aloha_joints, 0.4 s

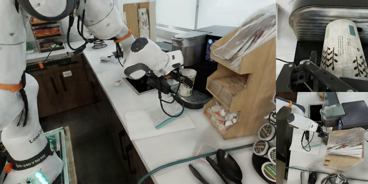R joints 156 -22 -147 -129 33 198 -41, 693 26 105, 72 6 -69, -9 100 -1, 84. Camera 206 -541 486, 33 80 -49, 90 -42 -9
[2.728, -0.391, -2.566, -2.255, 0.583, 3.462, -0.709, 0.99]

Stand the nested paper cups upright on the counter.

[2.750, -0.378, -2.583, -2.226, 0.636, 3.418, -0.754, 0.94]
